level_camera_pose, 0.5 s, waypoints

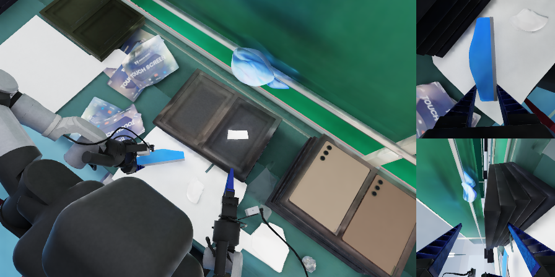R 78 930 154, 17 -1 98, -1 100 1, 103. L -257 1009 219, 40 91 5, 14 0 -99, 47. Camera 1068, 0 96 29, 100 0 0
R519732289517499598499600501103 L436752305540591505514500401047

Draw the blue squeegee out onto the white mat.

R520736288518500598500600500103 L435757305540591505514499401003
